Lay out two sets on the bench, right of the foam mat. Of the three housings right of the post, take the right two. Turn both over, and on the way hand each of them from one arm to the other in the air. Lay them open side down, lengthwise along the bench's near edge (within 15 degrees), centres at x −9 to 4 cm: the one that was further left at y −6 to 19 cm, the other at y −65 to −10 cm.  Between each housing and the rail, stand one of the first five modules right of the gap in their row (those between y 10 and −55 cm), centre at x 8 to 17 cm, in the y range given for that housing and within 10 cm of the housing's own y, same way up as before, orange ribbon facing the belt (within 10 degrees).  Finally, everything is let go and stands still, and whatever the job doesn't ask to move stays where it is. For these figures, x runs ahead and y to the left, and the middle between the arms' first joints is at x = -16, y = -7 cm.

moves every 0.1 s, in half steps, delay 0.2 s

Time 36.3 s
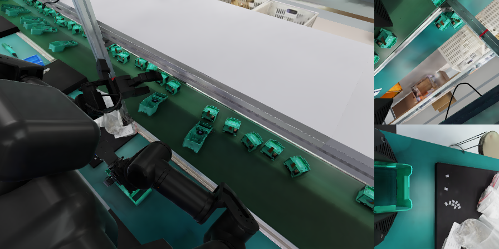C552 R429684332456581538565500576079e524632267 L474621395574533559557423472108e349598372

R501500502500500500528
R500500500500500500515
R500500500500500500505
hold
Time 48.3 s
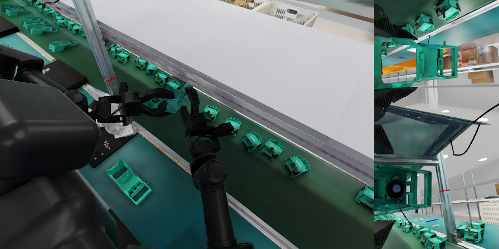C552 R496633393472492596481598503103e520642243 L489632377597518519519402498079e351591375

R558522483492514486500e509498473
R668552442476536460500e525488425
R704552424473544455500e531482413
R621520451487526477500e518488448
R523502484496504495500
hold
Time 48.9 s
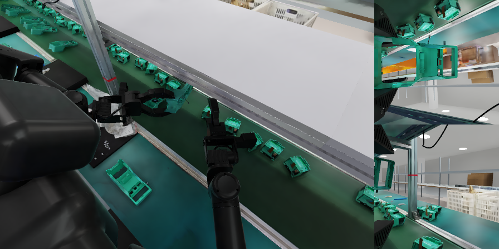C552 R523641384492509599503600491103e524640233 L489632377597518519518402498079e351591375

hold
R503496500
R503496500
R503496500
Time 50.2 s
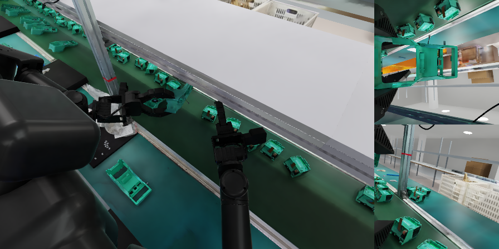C552 R535648383499527596524593474103e524640236 L489632377597518519518402498079e351591375

R688578442439530454500e504492553
R689578410434534461500e504488553
R679566385433534466500e502488552
R658556368435536472500e501488547
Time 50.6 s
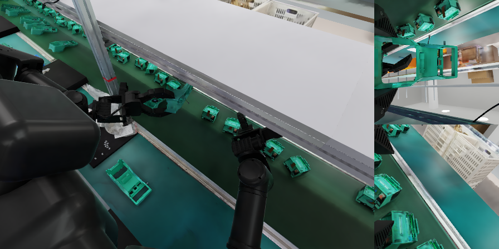C552 R570666373529560574544561434103e525639246 L489632377597518519518402498079e351591375

R627542367441534480500e501488540
R590528381449528487500e500488536
R560516405461520492500e500490526
R531508445479512496500e500494516
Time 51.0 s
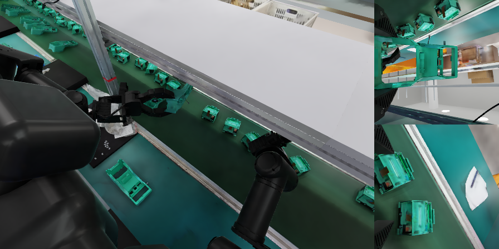C552 R600677346556577531532514406103e526636254 L489632377597518519518402498079e351591375

R512504480492504499500e498498507
hold
R497500502
hold
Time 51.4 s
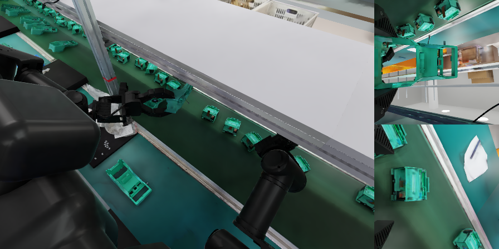C552 R606678336560579515525500403103e526635257 L489632377597518519518402498079e351591375

R497502502
hold
hold
hold
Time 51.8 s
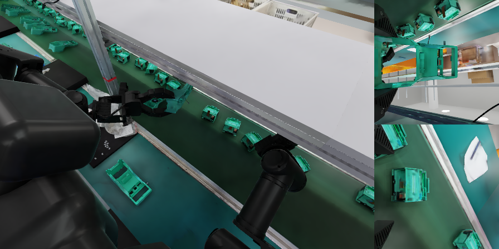C552 R606678336559579515525500403103e526635257 L489632377597518519518402498079e351591375

hold
L507498489501504502490e504498502
L524498456507516502490e517498512
L545496409512532503490e537496522
L555502366518546506490e557494531
L553508331527558509490e574490536
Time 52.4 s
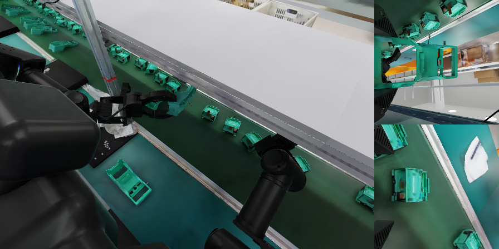C552 R606678336559579515525500403103e526635257 L492632371598518511519402493079e354591376

L540522304536568510490e591484538
L516542290544574511490e607478536
L484566291553578512490e616474528
L456588311561578513490e622468519
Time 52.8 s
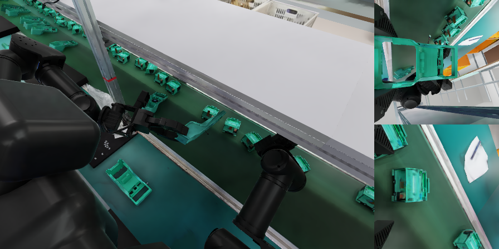C552 R606678336559579515525500403103e526635257 L501635333592527473516408464079e370588383

L434608344569576510490e624464509
L419618383572574505490e624460497
L415624430572570502490e617458487
L424618471572564497490e607458477
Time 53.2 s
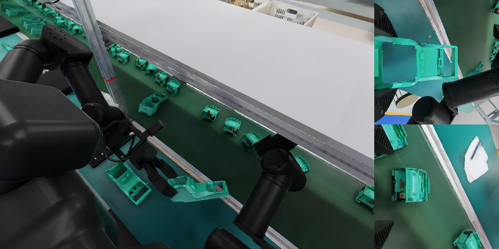C552 R606678336559579515525500403103e526635257 L491654296565553445489435424079e395582386

L440604504568556493490e596460470
L454586523561548490490e582466469
L469566532550540489490e565472469
L485544530537530492490e547478476
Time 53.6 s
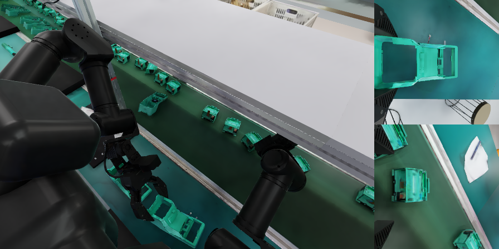C552 R606678336559579515525500403103e526635257 L476677290544578454451478416079e416575382

L494526522523516494490e526486485
L503508510509506495490e511494494
L502500503
L502498503
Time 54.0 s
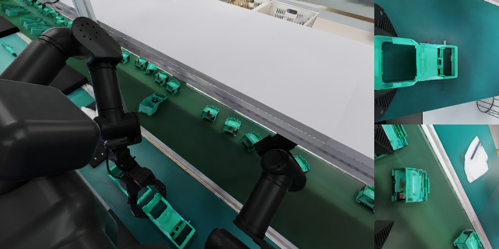C552 R606678336559579515525500403103e526635257 L472685295540585465435499424079e425571378

L504498502
L503498500
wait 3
L501500502500498500529
L501500502500498500529
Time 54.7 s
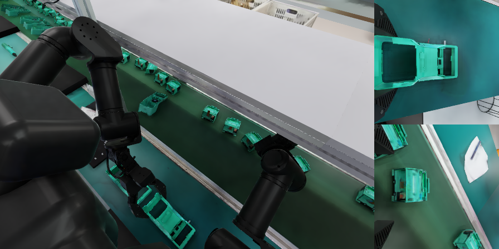C552 R606678336559579515525500403103e526635257 L472685295540585465435500424079e425571378

L500500500500500500527
L499502498500500500514
Le494508505
hold
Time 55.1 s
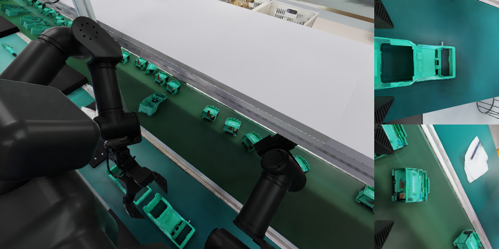C552 R606678336559579515525500403103e526635257 L473685295541584466435500424106e425571378

hold
hold
L498498501498502501500e494498502
L492492506498504504500e483494508
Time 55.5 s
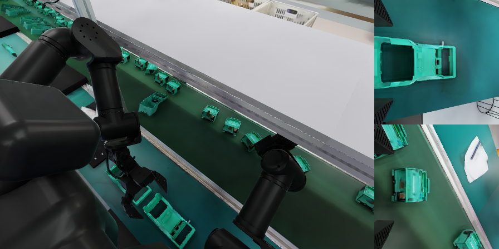C552 R606678336559579515525500403103e526635257 L472685295541584465435500424108e424571378

L485484514501506507500e467488513
L476474518500508510500e452484517
L467466523497510515500e436480519
L459458532496510518500e424478519
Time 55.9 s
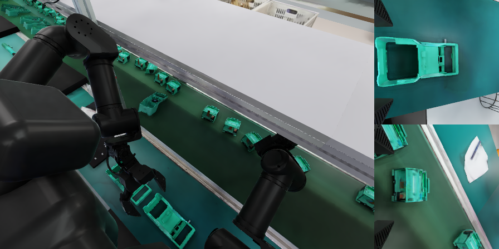C552 R606678336559579515525500403103e526635257 L470683297536586463432497427108e419570380

L452450540496508518500e412478518
L441442544498508520500e404480514
L433438547497508522500e401484509
L429432548498506524500e398488503
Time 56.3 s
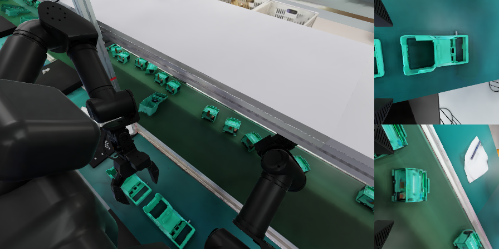C552 R606678336559579515525500403103e526635257 L459675303521589459428486432108e404566384

L424430549498502524500e399494498
L422430543497498522500e400498492
L423434538496496521500e406502487
L425438531496494521500e416508484
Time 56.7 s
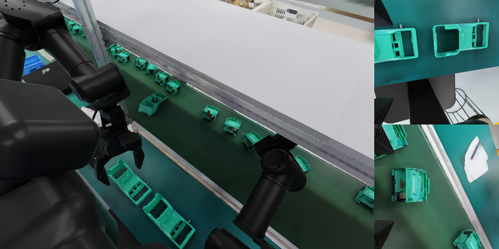C552 R606678336559579515525500403103e526635257 L443662313502590457429471436108e384564384

L436446525496492518500e429510484
L445454515497492515500e443512486
L459466509496494511500e457510488
L475478504497496505500e474506493
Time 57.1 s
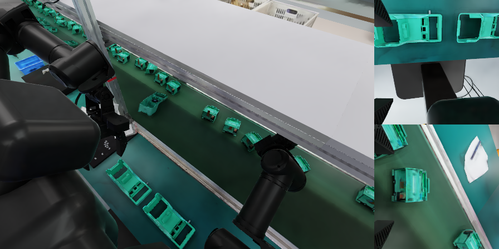C552 R606678336559579515525500403103e526635257 L428650319491588454437459434108e369565381

L491492505e489502496
L496498501
hold
hold
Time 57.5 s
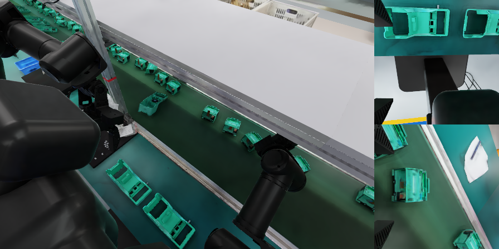C552 R606678336559579515525500403103e526635258 L424647320489587453440456433108e363566380

hold
R504504502e502498503
R513512507500500503500e508488514
R524520514498500507500e518472526
R533522520497500510500e527458537
R536524520496500511500e530448545
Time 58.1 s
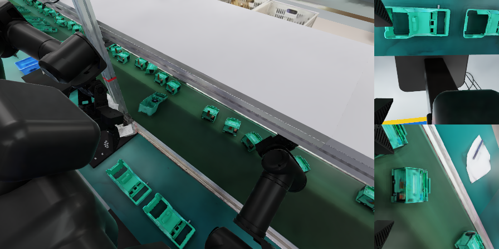C552 R607681337558580515526500403103e527633259 L424647320489587453440456433108e363566380

R535522516495500514500e530442545
R529518511497500512500e528440542
R524512504499500511500e524444534
R519510498497500510500e518454526
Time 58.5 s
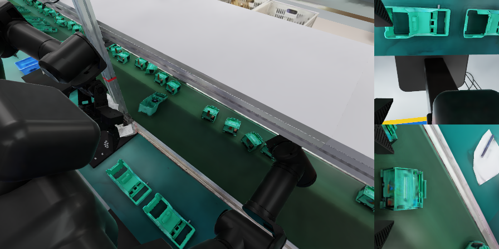C552 R613687340550585513526499403103e532624267 L424647320489587453440456433108e363566380

R513502497498502507500e514466517
R504496502e506484508
R502494503
R501494502
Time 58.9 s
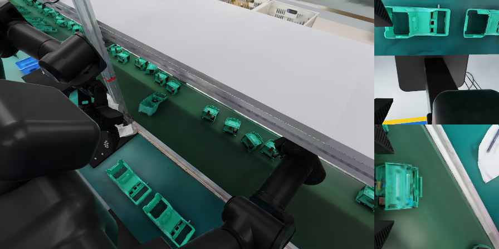C552 R616690339545588512526500403103e535616271 L424647320489587453440456433108e363566380

R501494502
R502496503
hold
hold
